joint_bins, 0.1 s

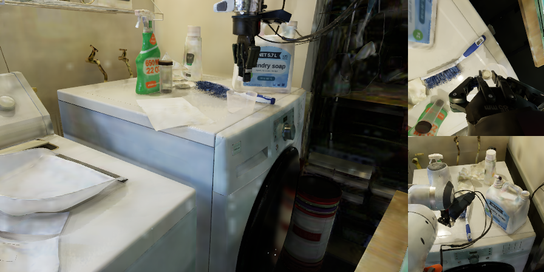R joints -16 1 17 -115 -3 116 -59, 556 -7 91, -3 -6 -100, -87 50 -1, 32. Camera 90 641 216, 64 -67 -37, -71 -70 4

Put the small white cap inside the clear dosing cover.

128 127 128 127 129 129 131 0
